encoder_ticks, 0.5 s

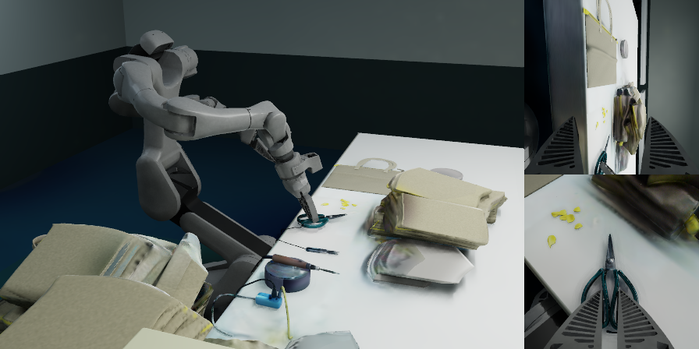R joints -8 -44 -85 -99 100 -60 -23, 565 -53 31, 30 28 -91, 68 -73 0, 23. L joints 154 -17 -14 -163 -98 21 25, 357 256 157, 92 -2 -39, 38 -1 92, 119. Camera 998 -1730 808, -32 88 -34, 94 34 0
1952,1545,1078,926,3186,1366,1789,23,3799,1855,1888,193,930,2291,2336,119

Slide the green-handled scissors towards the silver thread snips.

1954,1535,1063,921,3167,1387,1806,19,3799,1855,1888,193,930,2291,2336,119
